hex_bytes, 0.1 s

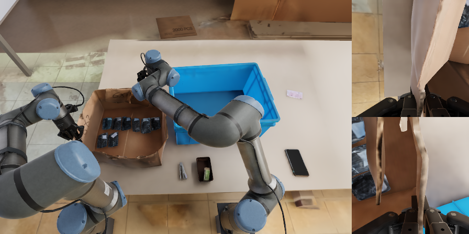R -90 935 737, 1 100 1, 24 -1 97, 6. L -468 919 430, 24 91 -34, 97 -20 16, 8. Camera 1081, 2 84 54, 100 -2 0

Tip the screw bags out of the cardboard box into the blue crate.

8117F676D800800800FFF7C980E778800800800FF8
